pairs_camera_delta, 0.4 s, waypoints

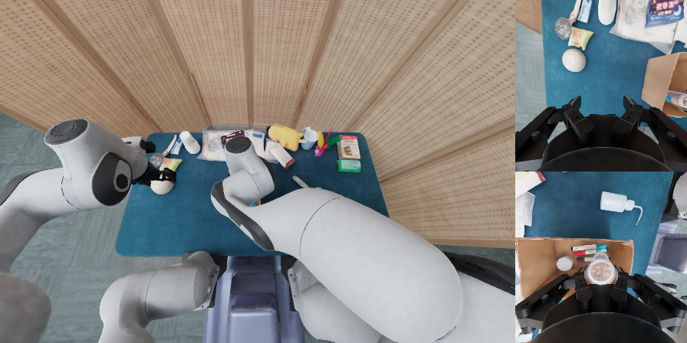R -52 88 705, 0 49 87, 12 87 -49, 53. L -363 41 601, -2 36 93, 99 -12 7, 85. Camera 865, 1 -37 -93

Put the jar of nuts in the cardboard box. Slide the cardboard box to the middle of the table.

R: position x=-1 y=+17 z=+29 rotation rx=+1.1 ry=+0.4 rz=+0.9 grip=-40 | L: position x=-5 y=-1 z=-3 rotation rx=-1.1 ry=+1.0 rz=+1.5 grip=-1
